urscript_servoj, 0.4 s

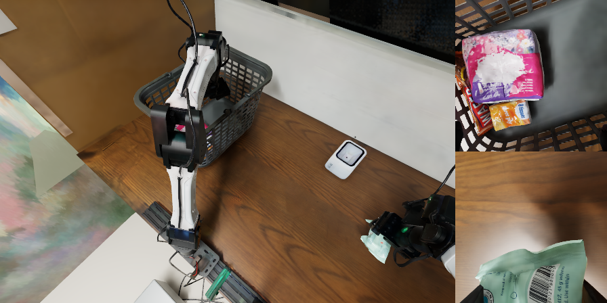R joints 7 99 68 -39 -8 13, 376 -173 103, 31 18 -93, -2 -98 -20, 59. L joints 28 115 120 -82 -13 -36, 355 486 237, 9 32 -94, 92 -40 -5, 96. Camera -30 69 755, 44 36 -83, 63 -78 0
servoj([0.1290, 1.7284, 1.1877, -0.6886, -0.1465, 0.2321]) # right
rq_move(101) # right
servoj([0.4960, 2.0032, 2.1000, -1.4329, -0.2199, -0.6298]) # left
rq_move(4) # left

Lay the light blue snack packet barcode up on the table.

servoj([0.1151, 1.7889, 1.0837, -0.5470, 0.0253, 0.1317]) # right
rq_move(118) # right
servoj([0.4609, 2.2039, 2.1140, -1.4530, -0.5105, -0.7279]) # left
rq_move(1) # left
